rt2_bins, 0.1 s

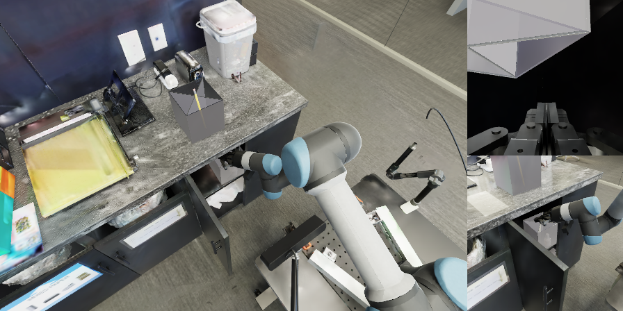R 785 185 -159, 79 37 -48, -44 90 -2, 1. Camera 201 475 812, 47 -29 -83, -53 -85 -1

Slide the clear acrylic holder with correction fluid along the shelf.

0 128 128 128 128 128 128 254
